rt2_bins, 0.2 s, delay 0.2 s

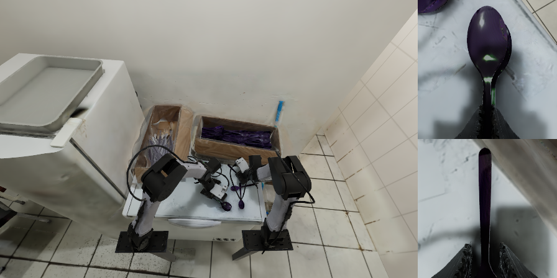R 344 -195 14, 44 33 -84, 58 -81 -1, 24. L 200 -62 34, -32 -44 -84, -79 61 -1, 7. Camera -116 12 940, 62 -3 -79, -1 -100 3

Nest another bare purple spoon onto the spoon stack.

0 127 128 128 128 128 128 191 128 128 128 128 128 128 255
